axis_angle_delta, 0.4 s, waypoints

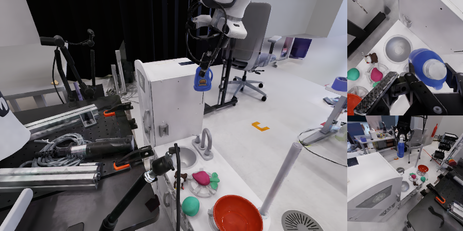R 652 129 443, -19 25 -95, 70 71 5, 47. Camera 301 -487 701, 29 78 -55, 94 -34 0

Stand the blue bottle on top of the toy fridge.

position: -3.4 9.2 6.3; rotation: -0.06 0.30 0.95 5.7; gripper: 0.6
